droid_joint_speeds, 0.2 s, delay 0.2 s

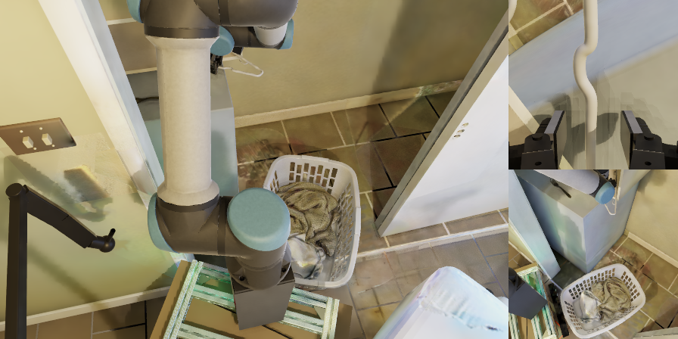R joints -196 -59 104 -144 -80 103, 652 -5 839, 19 13 -97, -87 49 -10, 36. Camera -303 78 1645, 55 -12 -83, -21 -98 0

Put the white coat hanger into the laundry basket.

[0.00, 0.00, -0.01, 0.00, 0.00, 0.00, 1.00]
